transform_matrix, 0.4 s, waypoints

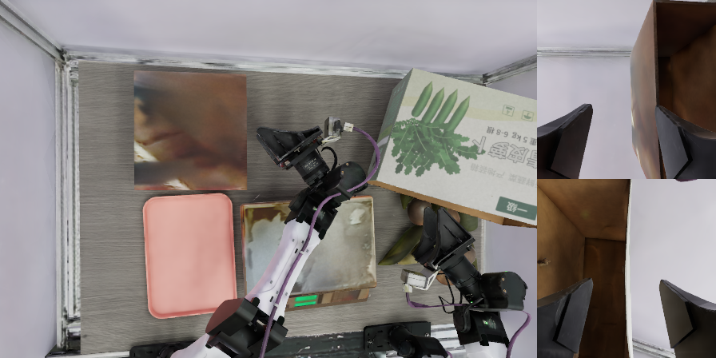R 367 -275 202, 78 58 -24, 8 29 96, 70. L 543 96 172, 80 59 -10, -3 -13 -99, 66. Camera 455 204 852, -1 -17 -99, 0 -99 17
right matrix: -0.623 0.081 0.778 0.367 0.762 0.285 0.581 -0.275 -0.175 0.955 -0.239 0.202; gripper: 0.070
left matrix: 0.597 -0.035 0.801 0.543 -0.798 -0.127 0.589 0.096 0.082 -0.991 -0.104 0.172; gripper: 0.066

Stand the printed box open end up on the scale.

left matrix: 0.645 -0.088 0.759 0.527 -0.764 -0.040 0.644 0.099 -0.027 -0.995 -0.093 0.129; gripper: 0.067
